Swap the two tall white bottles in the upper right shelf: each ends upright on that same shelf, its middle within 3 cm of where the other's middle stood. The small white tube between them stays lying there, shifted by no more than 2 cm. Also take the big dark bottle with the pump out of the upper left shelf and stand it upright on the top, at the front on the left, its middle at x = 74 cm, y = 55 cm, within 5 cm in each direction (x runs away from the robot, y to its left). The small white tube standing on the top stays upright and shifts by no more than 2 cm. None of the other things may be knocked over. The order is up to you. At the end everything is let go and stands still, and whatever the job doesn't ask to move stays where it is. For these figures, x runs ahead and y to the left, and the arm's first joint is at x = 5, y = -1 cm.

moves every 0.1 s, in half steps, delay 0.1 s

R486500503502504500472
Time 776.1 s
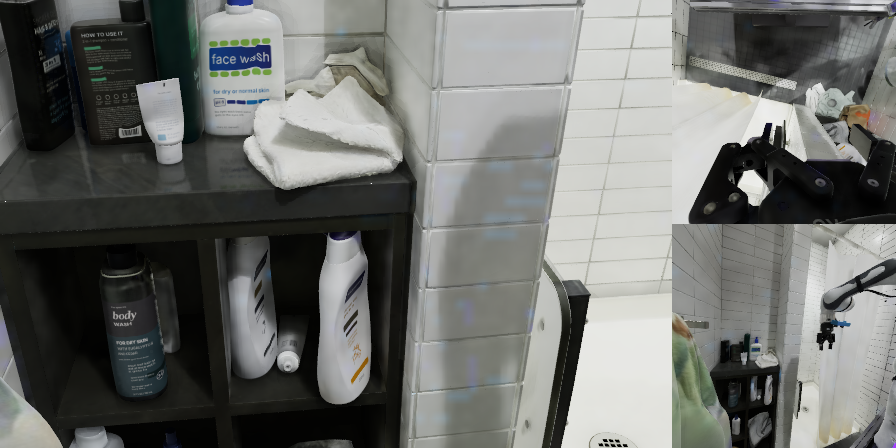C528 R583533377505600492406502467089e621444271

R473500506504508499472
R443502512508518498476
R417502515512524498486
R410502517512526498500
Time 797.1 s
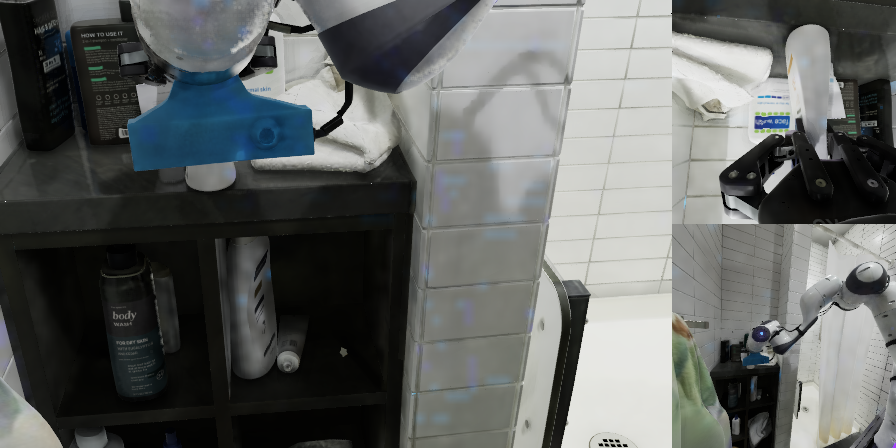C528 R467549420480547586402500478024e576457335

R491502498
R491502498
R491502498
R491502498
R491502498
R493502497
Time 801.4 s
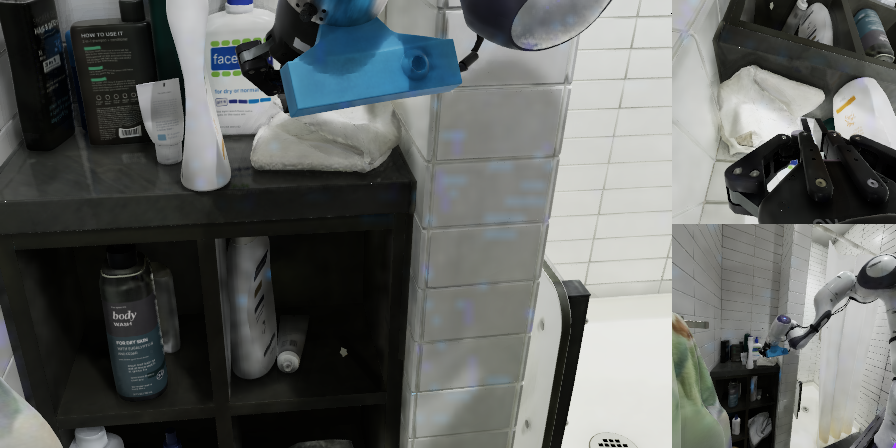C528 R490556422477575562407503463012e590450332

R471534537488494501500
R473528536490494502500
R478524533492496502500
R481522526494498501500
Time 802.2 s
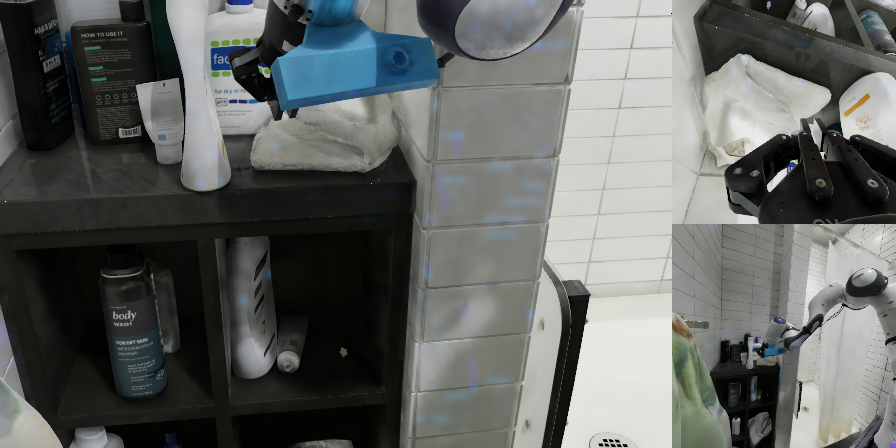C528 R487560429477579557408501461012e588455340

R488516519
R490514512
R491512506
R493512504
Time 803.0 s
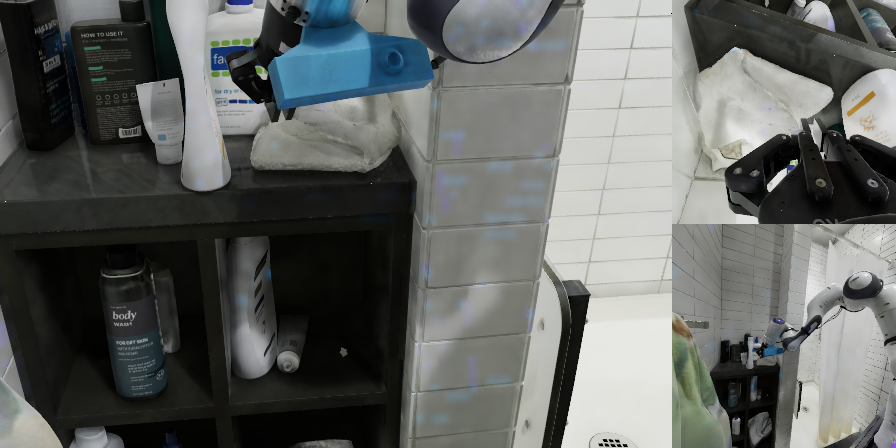C528 R486562431476580556408500460012e588457343

R496504503
hold
hold
hold
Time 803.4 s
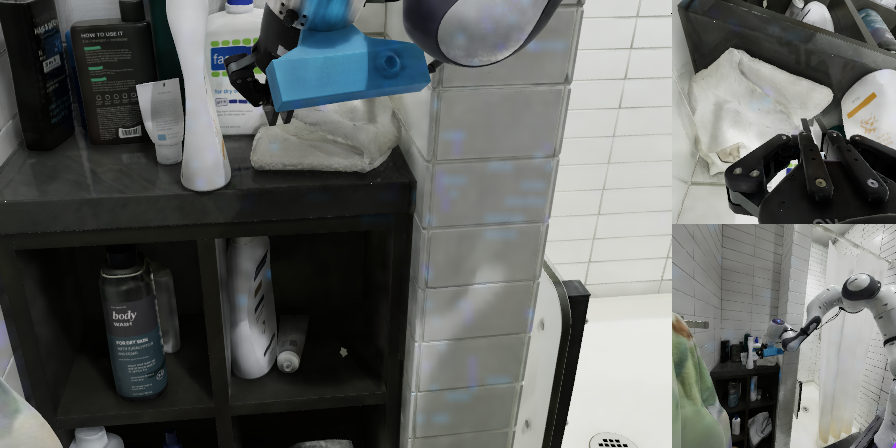C528 R485563431476580555408500460012e588458344

hold
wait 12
R504510499
R504522501498500498500
R504540501
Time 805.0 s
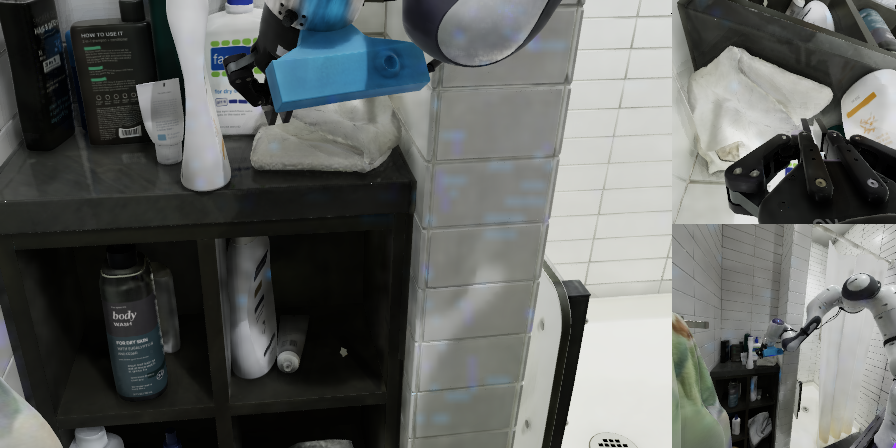C528 R485562431476580555408501460012e588458344

R502558502
R501564504496500501500
R496562503
R500500500500500500500
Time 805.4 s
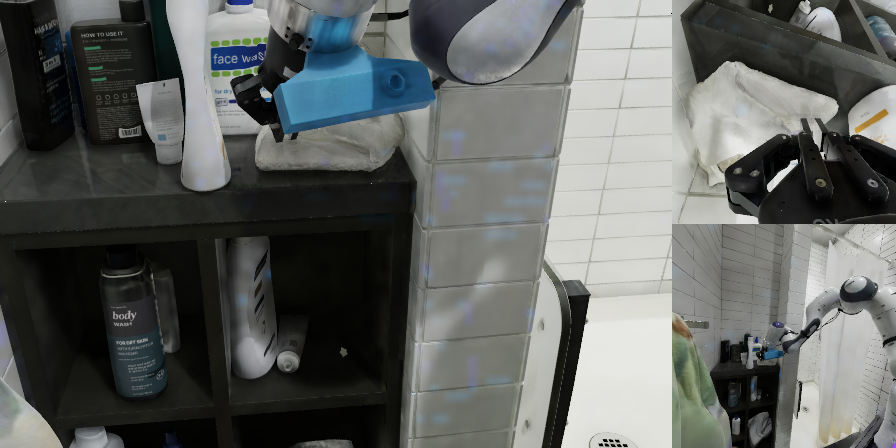C528 R487568431478580555409502459012e587460346

R500500500
R498494500
R500496500
hold
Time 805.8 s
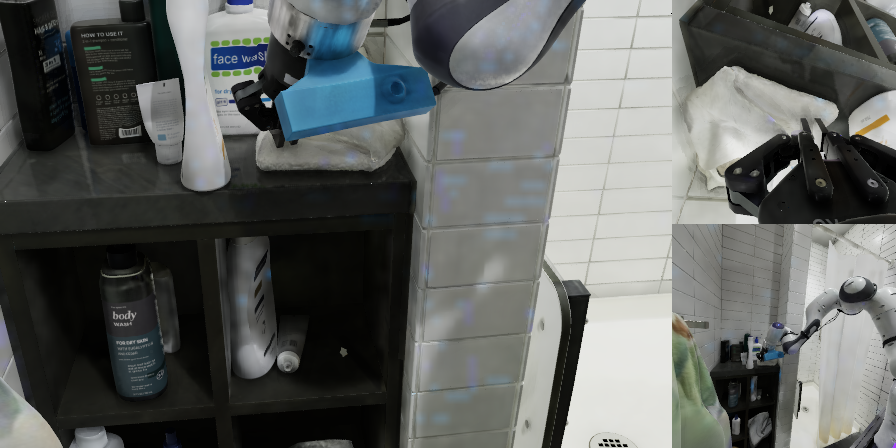C528 R487569431478580555409503459012e587460346

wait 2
R500500500
R500502500
R500506500
R501510496500498500500
R502512491500494500500
R503516487498492502500
R504518481496490503500
R507520476497488505500
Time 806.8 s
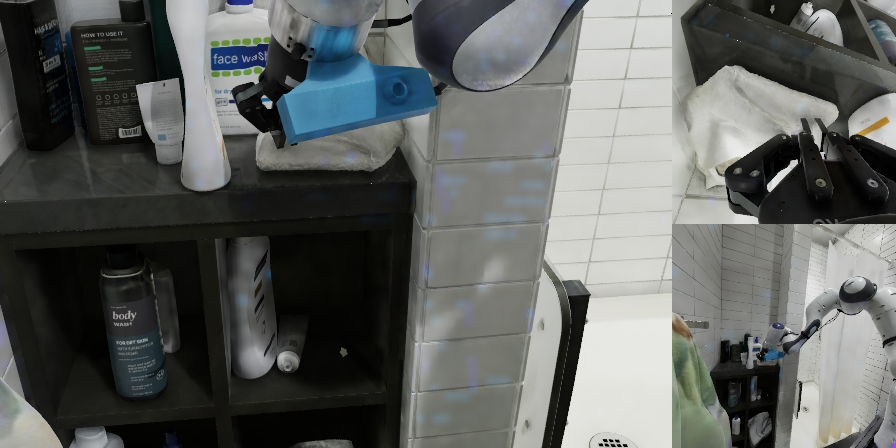C528 R487569431477580555410504457012e587460346

R509520476497486505500
R511520475497486505500
R511518473495488505500
R511516473495488505500
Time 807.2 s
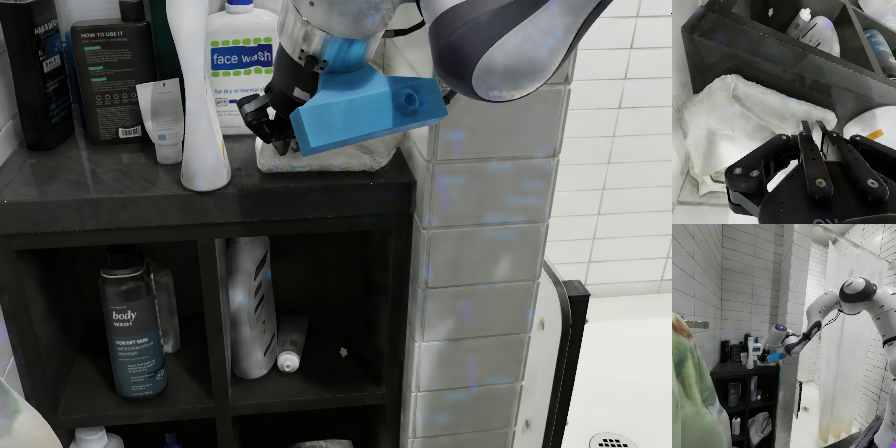C528 R487571429473580554413503451012e588460347

R510516471495486505500
R512518469496486503500
R516518468496486503500
R515520466495486503500
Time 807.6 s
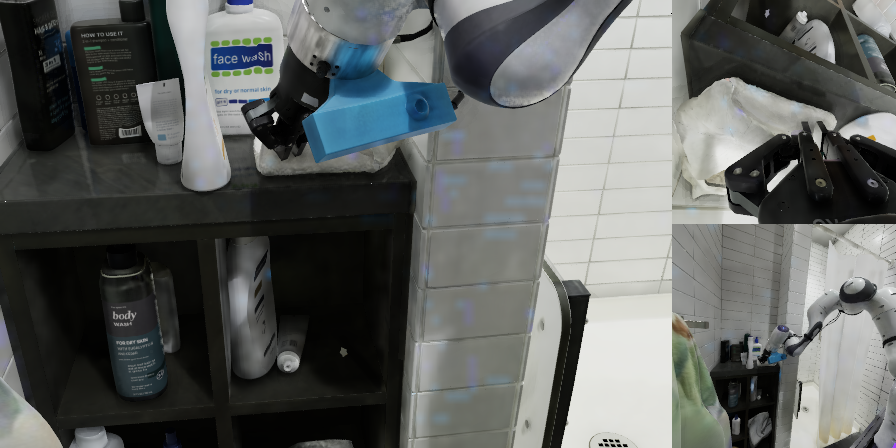C528 R487572427470580552415502447012e589460347

R517520464495486503500
R519522463494488501500
R519522463494488501500
R517522466492492502500
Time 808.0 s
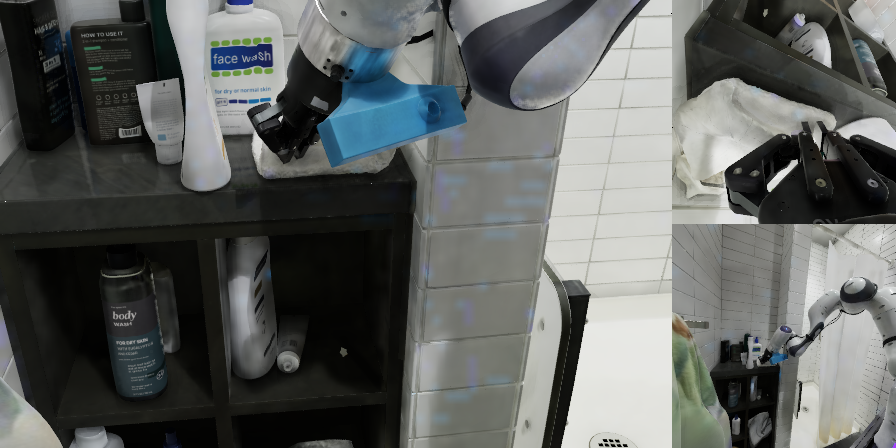C528 R488572425466579551419502442012e590459347

R516524470492494502500
R515526474494494501500
R514526477494496499500
R500500500500500500500
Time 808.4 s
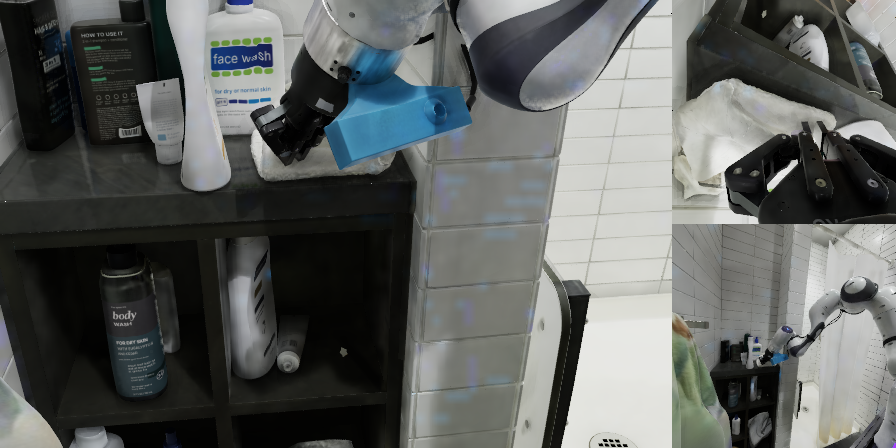C528 R488572424465579550420502440012e590459346

hold
hold
hold
hold
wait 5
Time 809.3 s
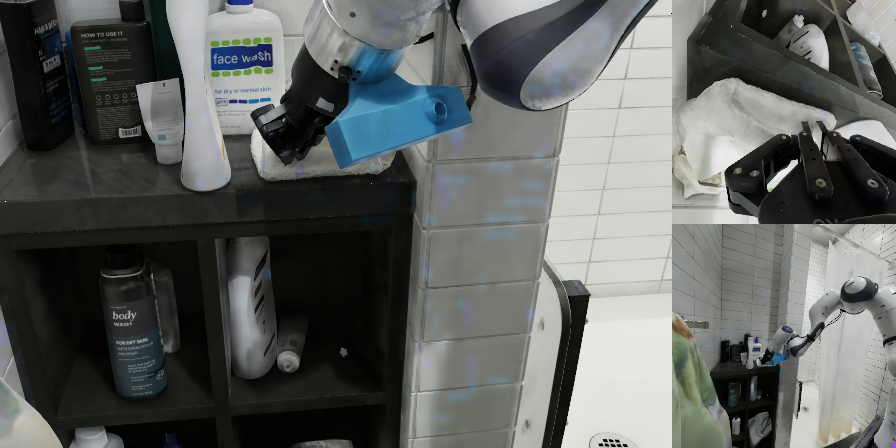C528 R488572424465579550419502441012e590459346

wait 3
R505502493
R510502488498498502500
R512502481
R517502476496496503500
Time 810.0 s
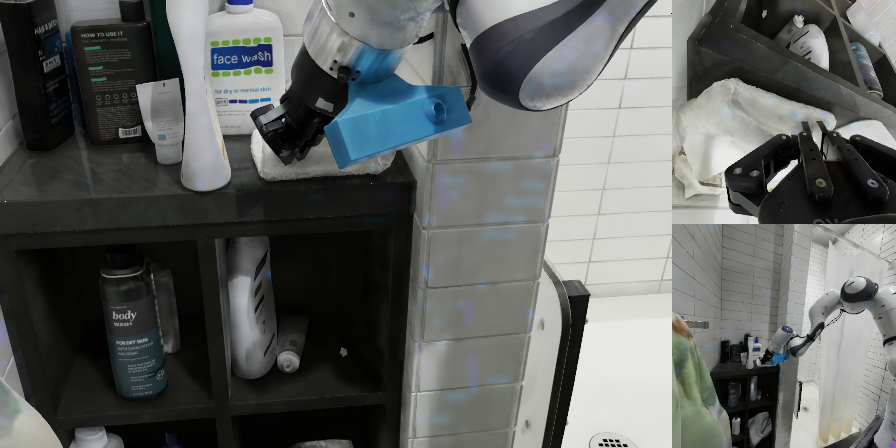C528 R488572424465579550419502441012e590459346

R515502476
R514502479
R514494479498498502500
R514486479501500504500
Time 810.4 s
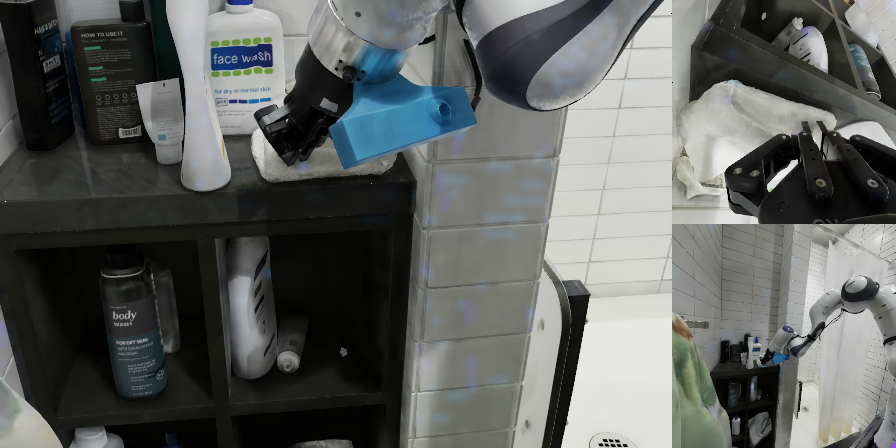C528 R489572423464579550419501441012e590458345

R515468476503502505500
R517450474503504505500
R517446474505504505500
R517448474503504505500
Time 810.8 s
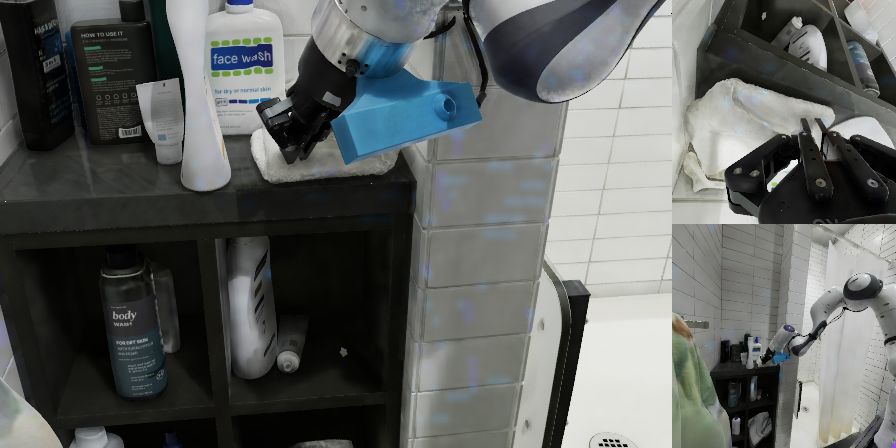C528 R490568422464578551418501442012e591456343

R514466477
R510480478
R506492480
R505498483
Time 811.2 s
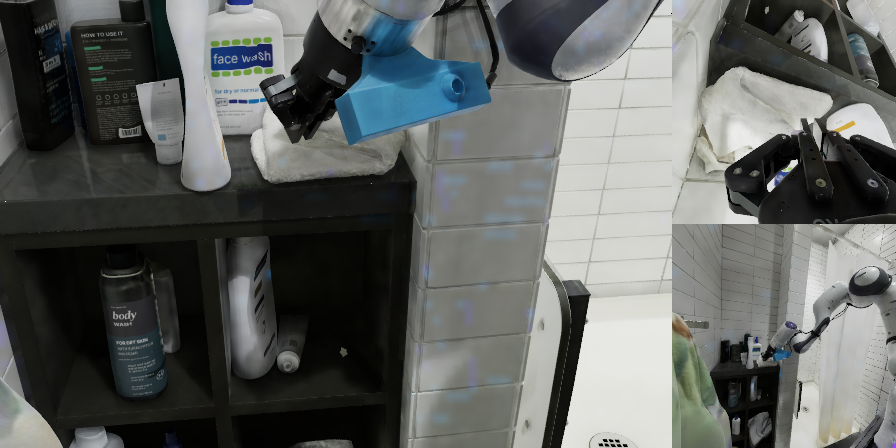C528 R491563421465576554417501444012e592453338

R503500485
R503498485
R503496487
R505496493
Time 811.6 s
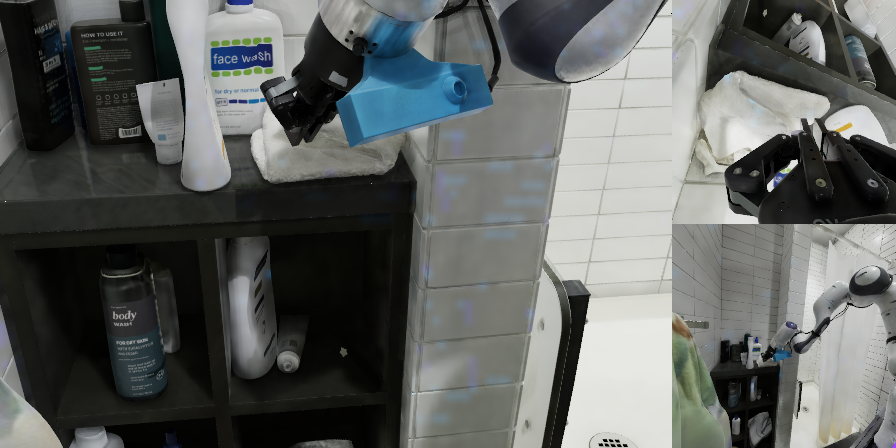C528 R491563419464577553417500444012e592453338

R504496497
hold
hold
hold
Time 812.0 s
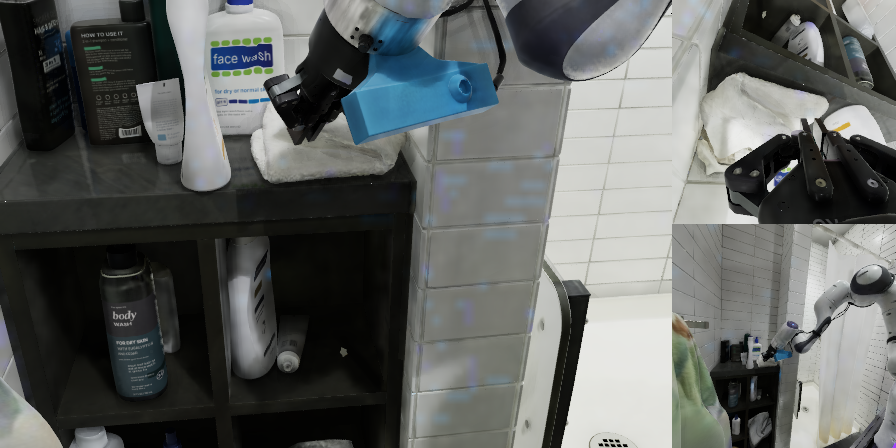C528 R492563419464577553417499444012e592452337

hold
hold
R500504490504504499500
R500504480506508501500
R502510453513516505500
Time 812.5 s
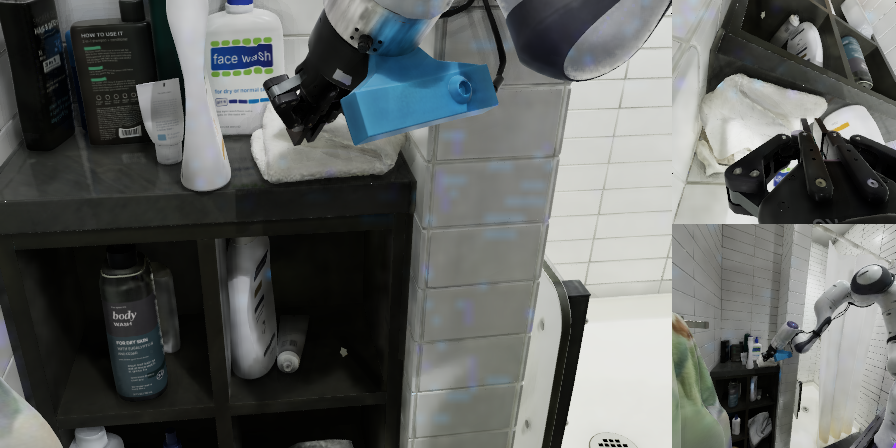C528 R492563418463576553417498444012e592452336

R504512432522522506500
R504506440520520506500
R501512438522520508500
R503522444524520509500
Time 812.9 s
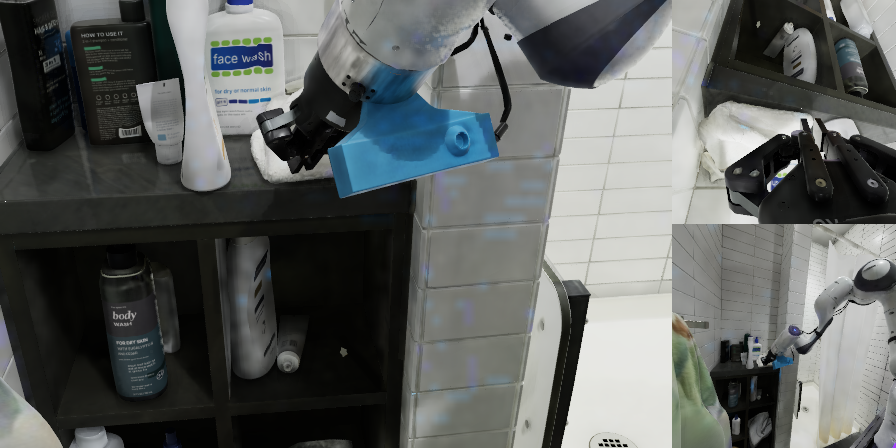C528 R492567408466572561412499452012e590450333

R500548461524514507536
R492570473520506508536
R487568488516502507532
R480582504509496506522
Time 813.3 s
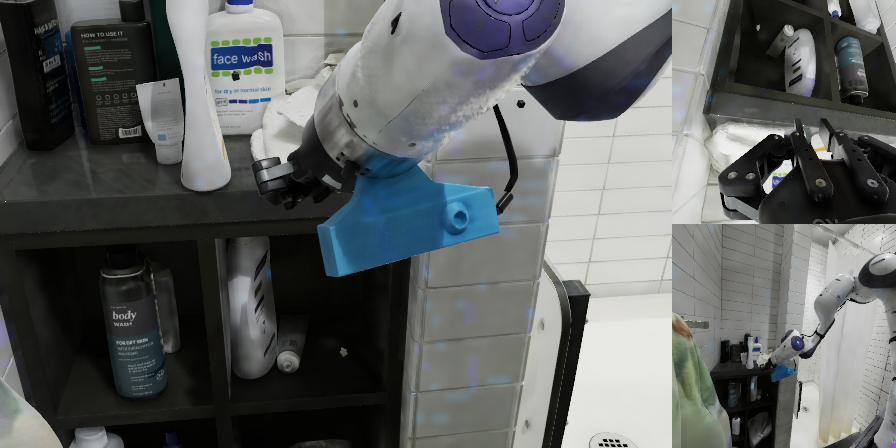C528 R493574401467564569410501456036e587451332

R474594514507494505512
R467604517507490505500
R465584518505492505500
R459588519505492505500
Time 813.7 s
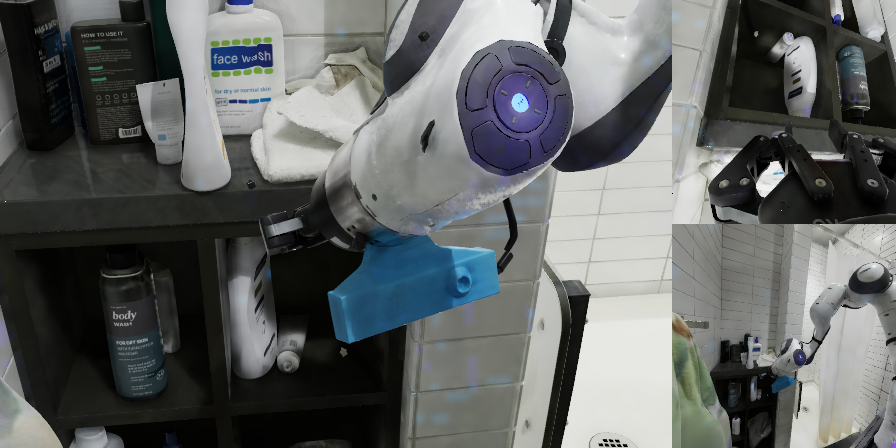C528 R493586402464561570412501453048e584456339

R457590519505490505500
R457600521507488505500
R463586518505492505500
R465594520505492503500
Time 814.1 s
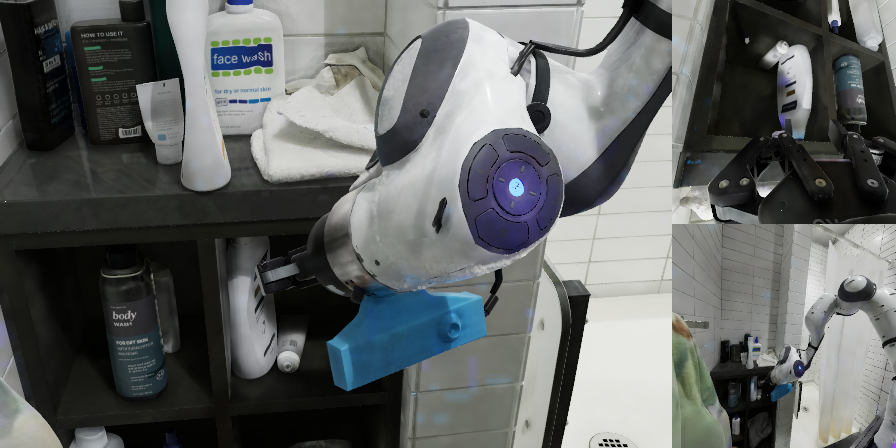C528 R491595402460559570414500450048e581462346

R463598520507490505500
R461604520507488505500e470598572
R467590519507492503500e478588562
R469590519505492503500
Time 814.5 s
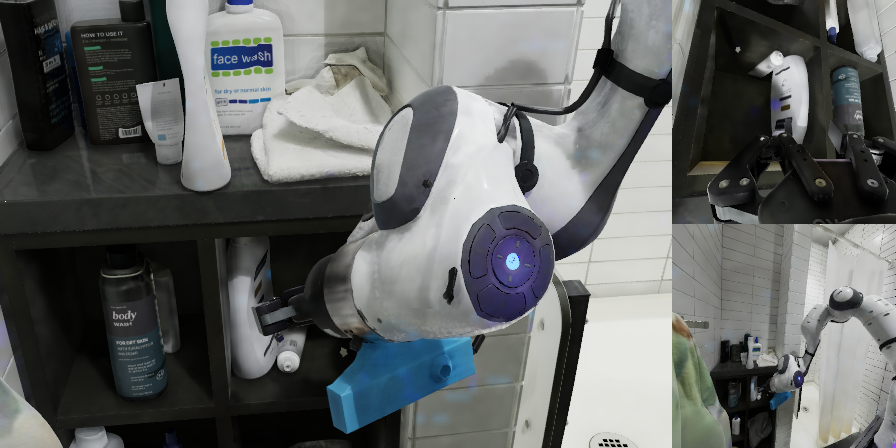C528 R488607404455557569416500445048e578472354

R473580518505494503500
R473572518505492503500
R477566517505494503500
R479560517504496501500
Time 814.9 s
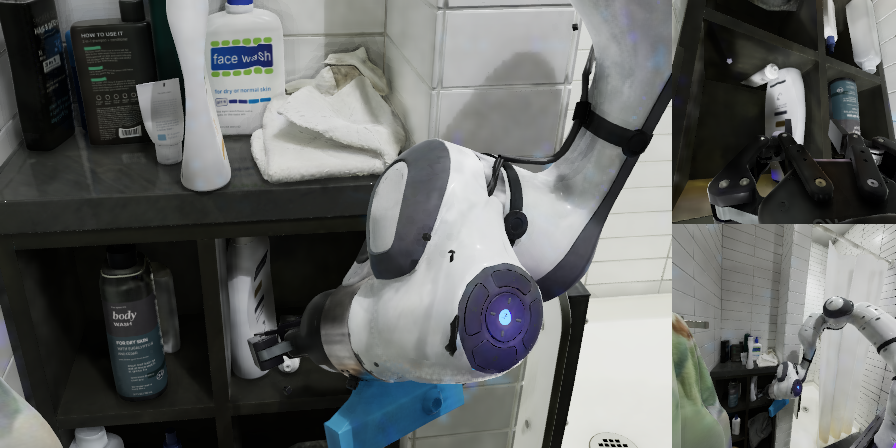C528 R486616404452555568418500443048e577480359

R483554516
R484542513504496501500e495548524
R484538512504496501500e496546521
R486538511504496501500
